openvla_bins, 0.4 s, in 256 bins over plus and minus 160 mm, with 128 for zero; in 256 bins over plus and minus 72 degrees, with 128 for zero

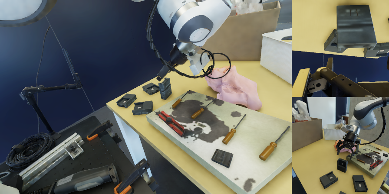R 80 -98 661, -39 50 77, -58 52 -63, 87. Camera 377, -22 -84 -49

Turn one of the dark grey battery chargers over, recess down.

128 128 128 128 128 128 255
